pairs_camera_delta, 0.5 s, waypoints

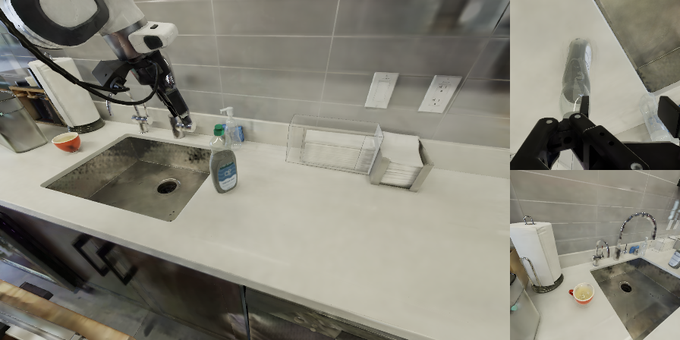R -196 -138 554, 25 63 74, -63 -47 62, 70. Camera 482, -2 -79 -61

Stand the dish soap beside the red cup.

position x=+66 y=+11 z=-10 rotation rx=+0.9 ry=+1.9 rz=-0.2 grip=-1
